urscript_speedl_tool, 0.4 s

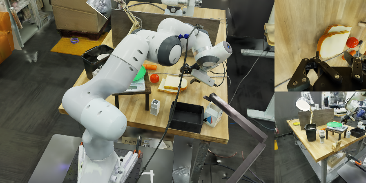R 280 942 1183, -44 83 33, -86 -50 12, 76. Camera 1017, 0 66 75, 100 0 0

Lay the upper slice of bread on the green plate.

speedl(in_tool([0.009, -0.030, 0.036, 0.00, 0.00, 0.00]), a=5)
rq_move(35)
